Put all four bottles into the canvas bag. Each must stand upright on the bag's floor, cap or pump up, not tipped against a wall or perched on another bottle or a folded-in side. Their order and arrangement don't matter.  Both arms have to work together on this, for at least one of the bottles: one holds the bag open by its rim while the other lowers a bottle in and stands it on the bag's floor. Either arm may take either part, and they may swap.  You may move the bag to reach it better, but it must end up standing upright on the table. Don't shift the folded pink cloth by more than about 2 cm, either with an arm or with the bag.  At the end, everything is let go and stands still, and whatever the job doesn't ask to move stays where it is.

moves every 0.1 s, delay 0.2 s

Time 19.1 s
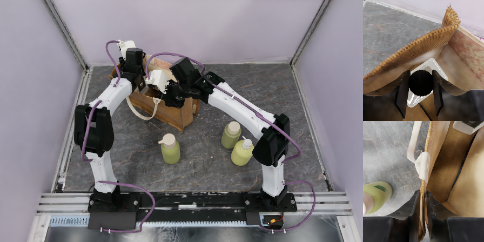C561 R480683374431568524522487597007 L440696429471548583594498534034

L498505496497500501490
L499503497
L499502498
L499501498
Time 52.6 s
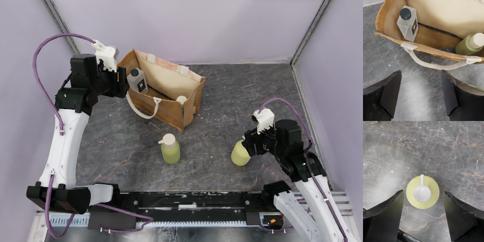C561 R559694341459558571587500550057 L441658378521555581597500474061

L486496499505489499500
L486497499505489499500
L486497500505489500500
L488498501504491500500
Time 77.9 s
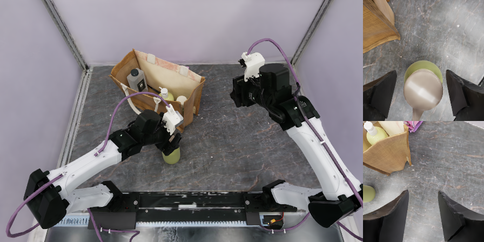C561 R544658369463550578590500543042 L487703345563564545558500418076

hold
hold
hold
hold
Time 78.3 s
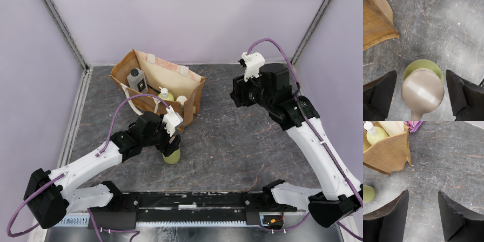C561 R544658369463550578590500543042 L487704345563564545558500418076

hold
L499500499500500500460
L499500499500500500460
L499500500500500500460
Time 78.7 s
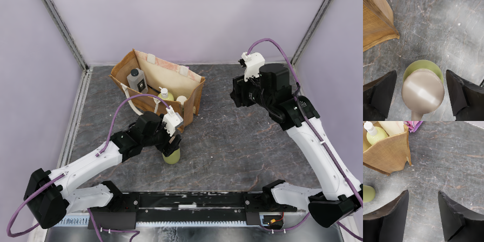C561 R544658369463550578590500543042 L487704345563564545558500418065

L499500500500500500460
L499500500501500500460
L499500500501500500460
L499489501
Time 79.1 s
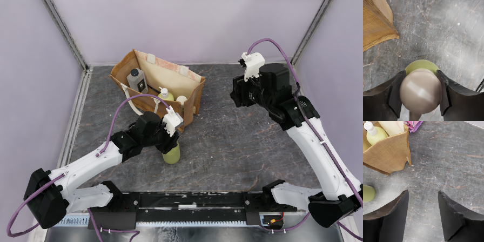C561 R544658369463550578590500543042 L487704345563564544557500418047

L499479501501499499490
L496459504501498499490
L493440507502497498490
L491418512504495496490
L498424515508496492490
L497417518509495490490
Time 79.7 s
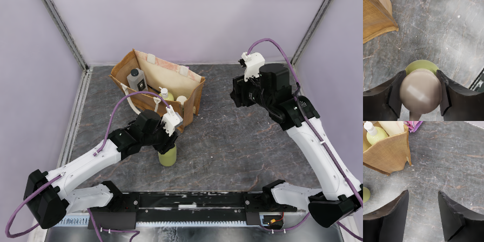C561 R544658369463550578590500543042 L485701343559569542558499419047

L494417516509495491490
L494429512507496493490
L495420514509496491490
L493419515510496491490
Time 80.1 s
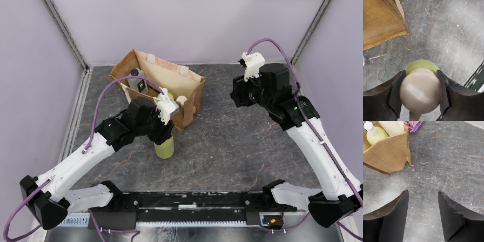C561 R544658369463550578590500543042 L482682346558566547563500422047

L488411516509494491490
L492424514510496491490
L492422515511496490490
L490423515511497490490
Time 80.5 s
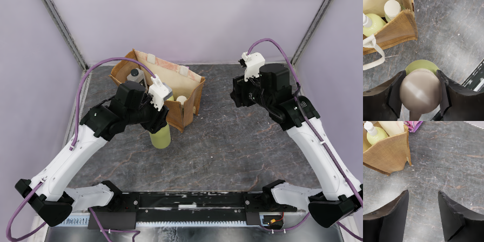C561 R544658369463550578590500543042 L478664350557562553567502426047

L492436513509497492490
L497448510510499491490
L502464503510502492490
L503472501508502494490
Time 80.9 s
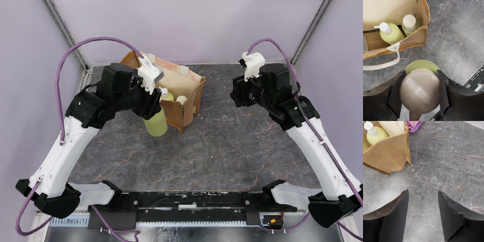C561 R544658369463550578590500543042 L475653354556560558571502430047

L505471502509503493490
L506469503510503493490
L505469504510502492490
L505471504509502493490
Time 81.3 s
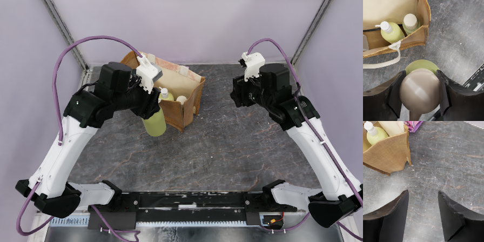C561 R544658369463550578590500543042 L474652353555561557571501430047

L504479505507501495490
L502487504505500497490
L500494503503500498490
L499499502
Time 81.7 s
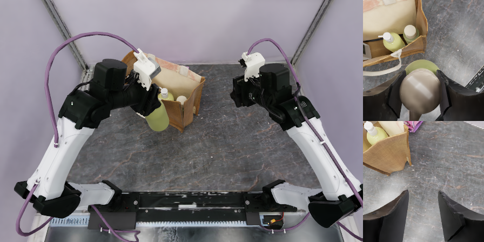C561 R544658369463550578590500543042 L476645354560553560569502428047

hold
hold
L500502499
L500502499
